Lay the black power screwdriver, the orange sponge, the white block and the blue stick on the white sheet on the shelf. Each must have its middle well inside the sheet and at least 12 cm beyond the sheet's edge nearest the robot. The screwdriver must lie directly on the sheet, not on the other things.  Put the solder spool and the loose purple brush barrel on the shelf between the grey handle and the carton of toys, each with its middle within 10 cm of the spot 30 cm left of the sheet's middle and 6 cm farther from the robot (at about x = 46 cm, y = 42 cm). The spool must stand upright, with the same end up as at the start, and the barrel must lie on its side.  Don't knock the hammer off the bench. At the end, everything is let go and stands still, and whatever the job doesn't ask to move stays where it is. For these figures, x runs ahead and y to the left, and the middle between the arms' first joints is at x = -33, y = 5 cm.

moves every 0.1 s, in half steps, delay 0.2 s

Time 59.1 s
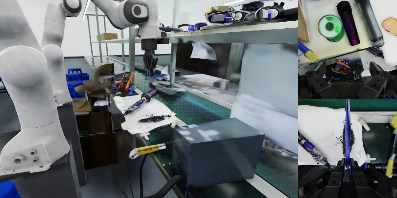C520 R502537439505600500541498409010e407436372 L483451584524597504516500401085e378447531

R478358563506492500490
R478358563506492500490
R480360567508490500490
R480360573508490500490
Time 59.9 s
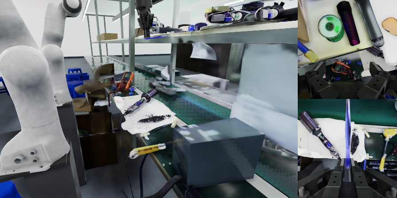C520 R498492453510599503547498412010e403436370 L483451584524597504515500401085e378447531

R528414621510486502490
R538438621508488502490
R542456615506490502490
R548472614506492500490
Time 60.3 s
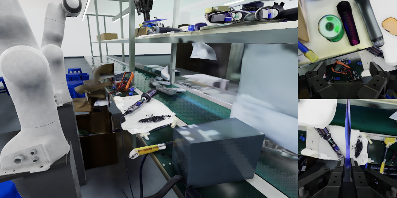C520 R498473464513599507552499415010e409436376 L483451584524597504515500401085e378447531

R554482612504496498490
R556488612504498496490
R541494587
R545504586502500498490
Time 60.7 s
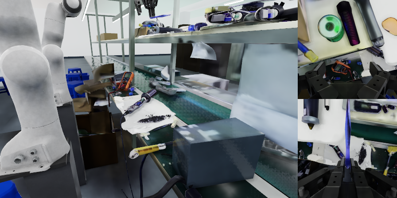C520 R505468477515598510554501416010e419438384 L483451584524597504515500401085e378447531

R549510586502504496490
R557514594504506496490
R545516584504504498490
R545530582502506500490
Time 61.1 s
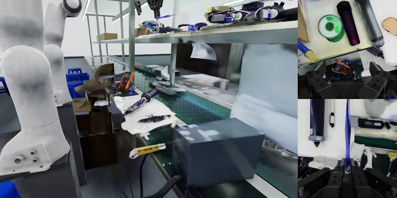C520 R513468486518598510552500414010e427442392 L483451584524597504515500401085e378447531

R546538578500506500490
R544542575500508500490
R538540571500506500490
R526542559500504502490
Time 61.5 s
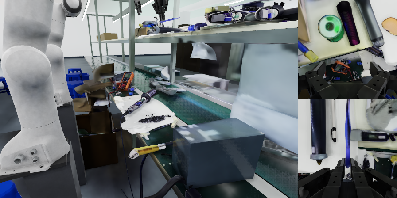C520 R520472494519598510548499412010e435447400 L483451584524597504515500401085e378447531

R515538546500500504490
R505534536498500506490
R499528530498498506490
R497526528
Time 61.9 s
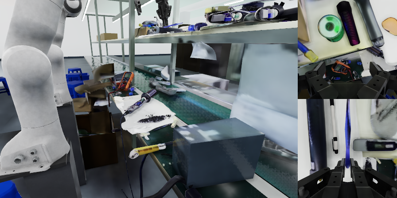C520 R524478498518598508545499410010e440453406 L483451584524597504515500401085e378447531

R495526528500498504490
R495526528500498504490
R493526528500496506490
R493522528500496504490
